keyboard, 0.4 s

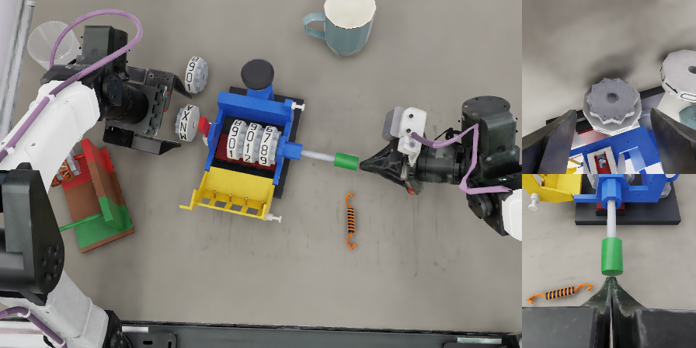R 105 805 274, -91 34 24, 25 -1 97, 0. L -206 838 376, 20 95 25, 24 -30 92, 78. Camera 891, -7 95 31, 100 7 0

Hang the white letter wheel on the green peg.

L> d1 f9 w2
